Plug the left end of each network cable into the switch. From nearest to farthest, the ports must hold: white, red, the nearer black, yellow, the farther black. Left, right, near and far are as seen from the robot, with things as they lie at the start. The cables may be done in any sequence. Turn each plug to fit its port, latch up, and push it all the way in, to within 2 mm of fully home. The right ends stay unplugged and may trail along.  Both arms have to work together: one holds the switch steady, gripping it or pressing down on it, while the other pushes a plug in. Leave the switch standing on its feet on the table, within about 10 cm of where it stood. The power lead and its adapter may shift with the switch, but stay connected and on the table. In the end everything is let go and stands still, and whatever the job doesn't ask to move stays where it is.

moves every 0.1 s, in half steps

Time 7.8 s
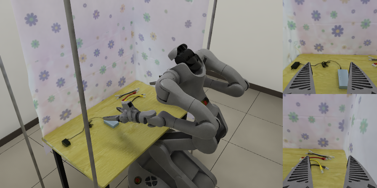C534 R524767690426535557561499579118e640718577 L446766586424534556560502580118e576716486

R441498474489498508460 L499508508500506500460
R380496449476498518460 L496518515500514500460
R351496443477490517460 L493528525499520498460
R344502444481482514460 L493532530499524498460
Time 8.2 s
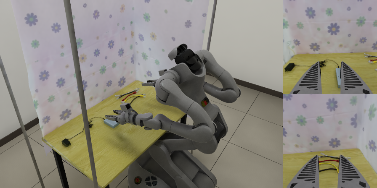C534 R501768679420536548556517581054e631732581 L445771589431535563568502573053e571720484

R337514441484476509462 L492534536500528500460
R333520439485470506485 L491536539500530500460
R336524440488464501500 L490538540499532498475
R334526436490460500500 L489540538499532498500
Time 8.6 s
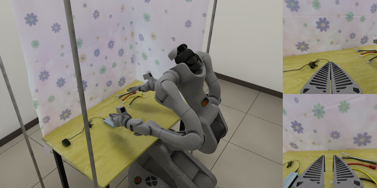C534 R469775665411539524537527589026e609755596 L444779596447536576582501557000e557728480

R339528437494454495500 L489538538500532500500
R345530438496450491500 L487534537500530500500
R355526445500450487500 L485530536500530500500
R365526448503448483500 L485530536500530500500
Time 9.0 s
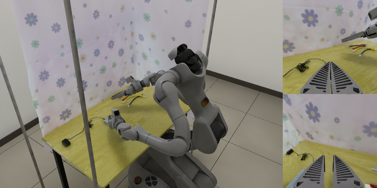C534 R443783652411546495510530595026e584765618 L443786603463537585592500540000e542735479

R380524455507448480500 L485524531500524500500
R391518464512448479500 L489520528500522500500
R413508473515450474500 L492516523501518502500
R427502485519452471500 L491514519501516502500
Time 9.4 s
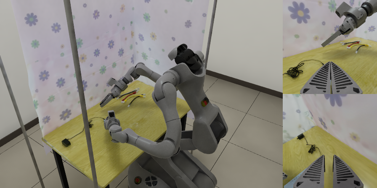C534 R422792638433564463473526593026e552754650 L441792608478538590597500524000e527739480

R447486492523456471500 L495508514500510500500
R460470503527460470500 L494502509500506500500
R486450505528464464500e372328542 L500500507
R503432508531470465500
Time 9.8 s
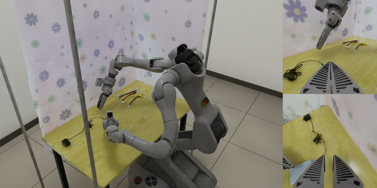C534 R421791634466585460453522585026e527726661 L440793609482538591598500520000e522739481

R532410516536478461500
R561398512538482454500
R528422511524490475500
R486448505510496500500e484450475
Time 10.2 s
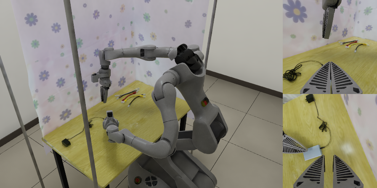C534 R430779635492596474448518584026e513700652 L440793610482538591598500520000e522739481

R492486503e497486502
R498494507
R499498506
R501498504
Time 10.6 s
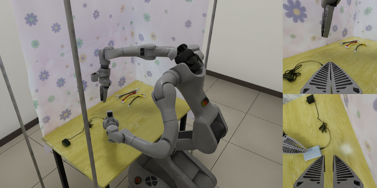C534 R429777635491596475447517583026e513699652 L441793610482538591598500520000e522739481

R500500503
hold
hold
hold
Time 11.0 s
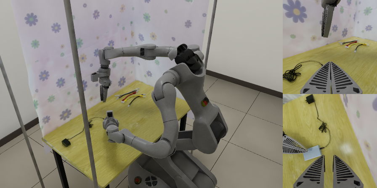C534 R429777635491596475448517584026e513699652 L441793610482538591598500520000e522739481

hold
Re499498498
R502502499503494500500e500498500
R502506493503488500500e500496503
R506510488506482501500e501492504
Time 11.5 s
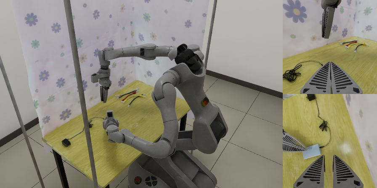C534 R430779635493597477443515581026e513698653 L441793610482538591598500520000e522739481

R506512491508480501500e500488507
R510516493509476498500e500486510
R512520499510472500500e501482512
R516524501510472500500e503480520
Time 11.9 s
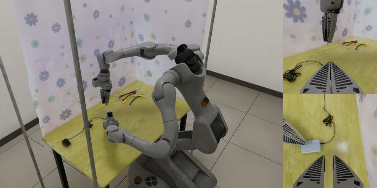C534 R434784635498599483430510571026e513696655 L441793610482538591598500520000e522739481

R526534511509474496500e504478522
R528534521509476496500e504472522
R530532527508478497500e505468526
R537536543506482495500e507464530
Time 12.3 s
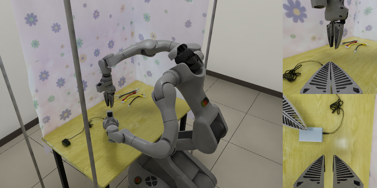C534 R442794641505599490420510560026e515691660 L441793610482538591598500520000e522739481

R537534557505488494500e507460527
R535526564505494494500e508458524
R531520569e511454524
R528514579503502500500e514450529
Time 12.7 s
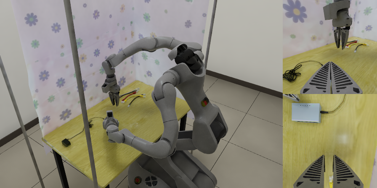C534 R451800656509599494419511558026e517682666 L441793610482538591598500520000e522739481

R523504588504506502500e515450527
R517496590504510505500e515450521
R511490589502512506500e516452518
R504482589503514508500e515456514
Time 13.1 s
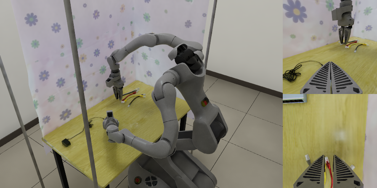C534 R455800676506600496425507565026e520673671 L441793610482538591598500520000e522739481

R497478580504512509500e513458510
R497478570504512509500e513462508
R494478556502510509500e512468506
R495482541500506507500e508476504
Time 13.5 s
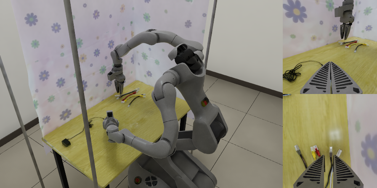C534 R455796690500600499430501572026e522666673 L441793610482538591598500520000e522739481

R494490522501504504500e505486504
R496496505e503494500
hold
hold
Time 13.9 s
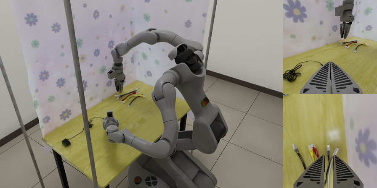C534 R455795692499600499431500572026e523665673 L441793610482538591598500520000e522739481

hold
hold
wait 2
R507528500500498500494 L507520500
R513554500500496500494 L513540500500498500500
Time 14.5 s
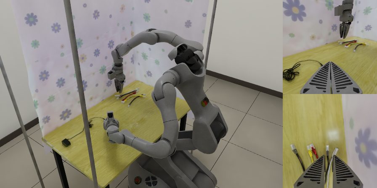C534 R454796693498600500431499572024e523665673 L441794610482538591598499519000e522740481

R514562495 L506536498
R509554496e507546527 L500524497
R504538499e511540529 L498516497
R508526504 L496512498
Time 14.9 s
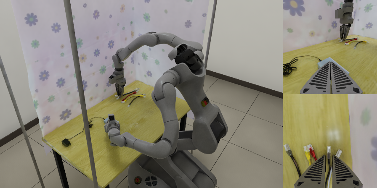C534 R456806693499600499430500571020e523673677 L443801610482538591598499520000e523741482

R506518501 L496510498
R502514496 L499510498
R502512496e511522519 L499510498
R502510496e514524522 L498508497
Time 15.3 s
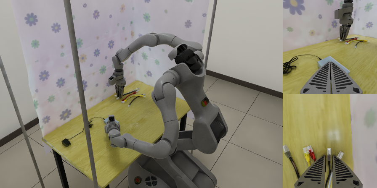C534 R455808692499600499429500571020e524676678 L443802610482537591598499520000e523741483

R509510506 L498510494
R506510501 L500514493
R502508499 L500516493
R502508499e508516511 L500518490
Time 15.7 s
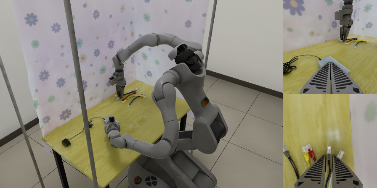C534 R455809692499600499430500571020e525678680 L443802610482536591598500520000e523742483

R502506499e508514511 L500518490
R507508502 L498518491
R507506502 L498518491
R507506502 L498518491
R507506502 L498516491
R507506502 L500516490
R507506502 L500518490
R506506501 L498518491
R506506501 L498516491
R507506502 L498516491
R506506501 L500518490
R506506501 L500518490
R506506501 L498518491
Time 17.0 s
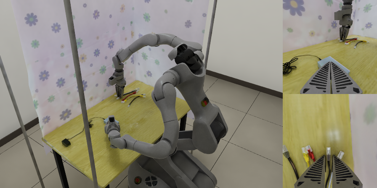C534 R455809692498600499430500571020e526679681 L443802610482536592598500520000e523742483

R505502504500500500480 L498518491
R504498505500500500480 L500516490
R500500500500500500490 L500516490
R500500500500500500490 L498518491
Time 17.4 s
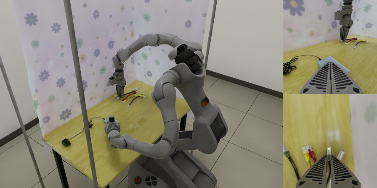C534 R456809692499600499430500571010e526679681 L443802610482536592598500520000e523742483

R500500500500500500490 L498518491
L500518490
R504496495 L501518492
R508494491 L498516491
R512482486 L498516491
R511472484 L498518491
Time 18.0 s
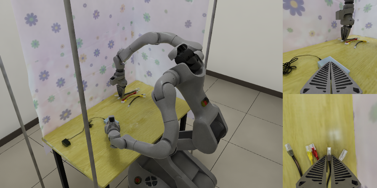C534 R458808691499600499430500571010e526675681 L443802610482536592598500520000e523742483

R503444483 L500518490
R499420481 L500518490
R486402471 L498518491
R477394459e505440479 L498516491
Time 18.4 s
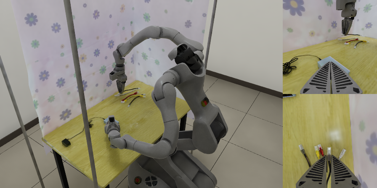C534 R457792686499600498430500572010e528664680 L443802610482536592598500520000e523742483

R483432473 L500516490
R494474495 L500518490
R500496497 L498518491
L498518491
R500496497 L500518490
R500496497 L500516490
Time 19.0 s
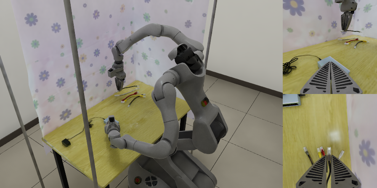C534 R456787684498600499430500572010e528661678 L443802610482536592598500520000e523742483

L498516491
L498518491
L500518490
L500518490
L498518491
L498516491
L500516490
R500506490e497506500 L500518490
R500518463499498498490e490516497 L498518491
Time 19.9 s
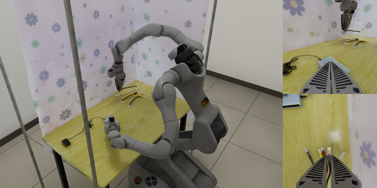C534 R455787681499600498430500571010e528661678 L443802610482536592598500520000e523742483

R503532430499496496490e484532495 L498516491
R509542401498494494490e478548491 L500518490
R513542386498494494490e477556489 L500518490
R513532383499494496490e477560485 L500516493
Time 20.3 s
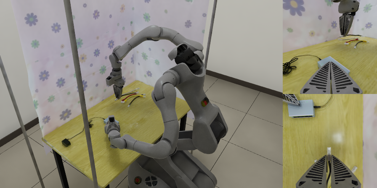C534 R455791659500600498426502567010e524669676 L443802610482536592598500520000e523742483

R511518387500496497490e478560484 L498518491
R507504398500496500490e481558484 L500518490
R505494416500496500490e485552486 L500518490
R505490436500498503490e489542488 L498516491
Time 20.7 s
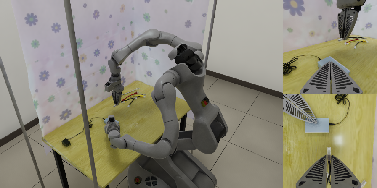C534 R454789639498600498423500564010e520679672 L443802610482536592598500520000e523742483

R502490456e494532492 L498516491
R503494478e495522494 L500518490
R506504491e499512498 L500518490
R505506496 L498518491
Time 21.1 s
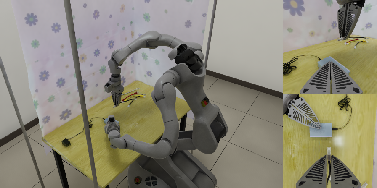C534 R454787635498600498423500564010e519682671 L443802610482536592598500520000e523742483

R503506500 L498518491
R503506500 L500518490
R503506500 L500516490
R503506500 L498516491
R502504499 L498518491
L500518490
L500516490
L498518491
L498518491
L500518490
L500518490
L498516491
R502532496500502503490 L500518493
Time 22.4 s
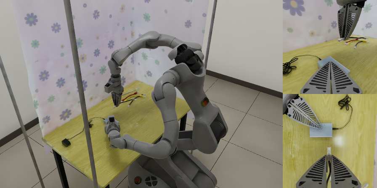C534 R454789635498600498424499565010e519684670 L443802610482536592598500520000e523742483

R502562493 L500518490
R503570490 L500518490
R496566491e495518486 L498518491
R491552492e494504485 L498516491
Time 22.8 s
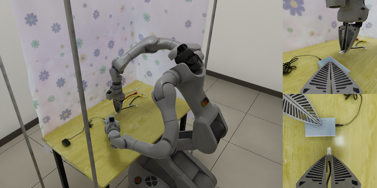C534 R455803633499600497424501566010e518691670 L443802610482536592598500520000e523742483

R480526490 L500518490
R484514492 L500518490
R488510491 L498516491
R486504491 L498518491
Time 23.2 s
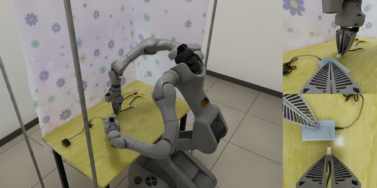C534 R453806631497600498424500565010e517692667 L443802610482536592598500520000e523742483

R486502488e491488484 L500518490
R491500492e496486491 L501516492
R486490495 L498518491
R492494499 L498518491
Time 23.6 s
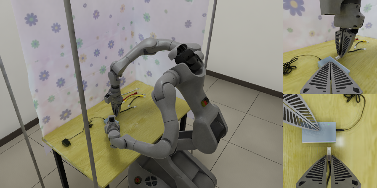C534 R452807630498600498424500565010e516691665 L443802610482536592598500520000e523742483

R493494500 L501518492
R493494500 L500518490
R493494500 L498518491
R496496501 L500516493
R497498500 L500516490
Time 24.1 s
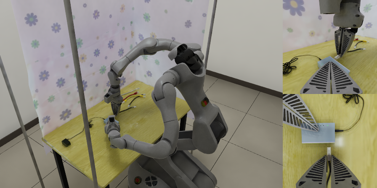C534 R452806630497600498424499565010e516690665 L443802610482536592598500520000e523742483

L500518490
L500518493
L498518491
L500518490
L501518492
R495502496500498503490 L498516491
R492504493498498504490 L498516491
R493506490 L501518492
R494506489 L501518492
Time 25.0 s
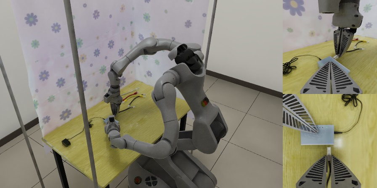C534 R450806630495600497424498565010e516691665 L443802610482536592598500520000e523742483

R495506486 L498518491
R496506488 L498518491
R500504490 L500516490
R501504492 L500516490
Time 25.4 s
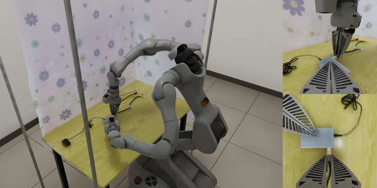C534 R448806628495600497424498565010e516691663 L443802610482536592598500520000e523742483

R502506493 L498518491
R504506495 L498518491
R505504496 L501518492
R504504499 L500516493
R504504499 L498516491
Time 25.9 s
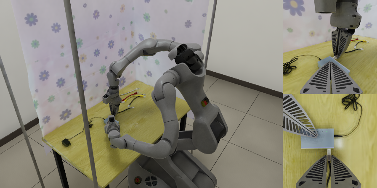C534 R448807628495600497424498565010e515691663 L443802610482536592598500520000e523742483

R503504498 L500518490
L500518490
L498518491
L500518493
L501518492
L500518490
L498518491
L498518491
L500516490
R502502499 L501516492
R500502497 L500518493
L498518491
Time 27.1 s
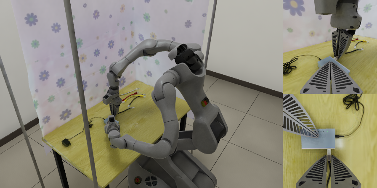C534 R449807627495600497424499564010e515692662 L443802610482536592598500520000e523742483

R499500498 L500518490
R498500497 L501518492
R496500495 L500518493
R495500494 L498516491
R495500494 L500518490
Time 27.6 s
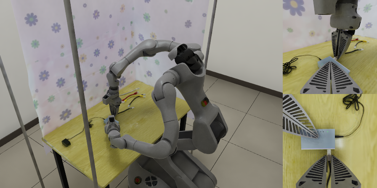C534 R448807627496600497424499565010e515692662 L443802610482536592598500520000e523742483

R496500495 L501518492
R496498495 L500518493
R498498497 L500518493
R498500497 L501518492
R498500497 L501518492
L500518493
L500518493
L501518492
L501518492
L501518492
L500518493
L500518493
R498500497 L501518492
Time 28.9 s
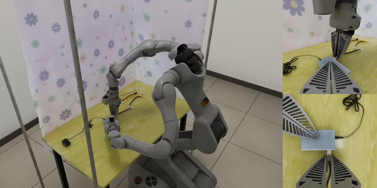C534 R448807626495600497424498565010e515692661 L443802610482536592598500520000e523742483

R495500494 L501518492
R495500494 L501518492
R496500495 L501518492
R498500497 L501518492
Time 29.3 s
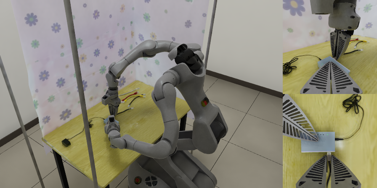C534 R447807625495600497424499565010e514693660 L442802610481536592598500520000e523742483

R498500497 L501518492
R498500497 L501518492
R496500495 L501518492
R499500496 L501518492
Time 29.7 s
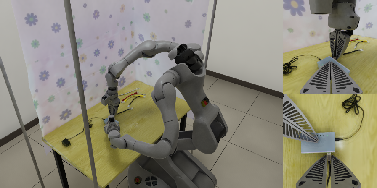C534 R446807625495600497424498565010e514693659 L442802610481536591598500520000e523742483

L501518492
L502518493
L502518493
L502518493
L502518493
L502518493
L502518493
L502518493
L502518493
L502518493
L502518493
L502518493
R500500500499496498514 L502518493
R501500502499492498505 L504518492
R501488502 L502518493
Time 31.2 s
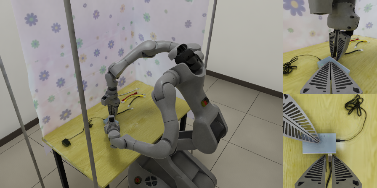C534 R446807624496600496422499562017e514692659 L442802610481536591598500520000e523742483

R499476508 L502518493
R503448510 L504518492
R504424512 L502518493
R504416529 L502518493
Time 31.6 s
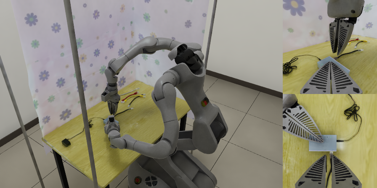C534 R447797623496600494421500561015e514686661 L442802610481536591598500520000e523742483

R507418532 L504518492
R503450528 L502518493
R498482521 L502516493
R501496514 L504518492
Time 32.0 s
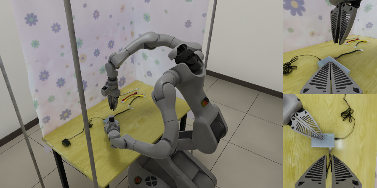C534 R448789625496600495421500561015e515679663 L442802610481536591598500520000e523742483

R502496513 L502518493
R502496513 L502516493
R501496514 L504518492
R499498508 L502518493
R499498506 L502518493
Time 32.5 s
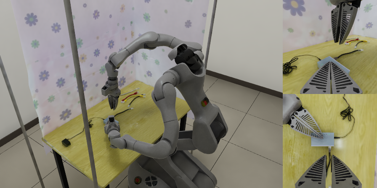C534 R448789626496600496421500562015e515679663 L442802610481536591598500520000e523742483

R499500506 L504518492
R498500504 L504518492
L502518493
L502518493
L504518492
R501504504e501498502 L504516492
R504512509502496499500e502492503 L502516493
R513524515502490499500e505484506 L502518493
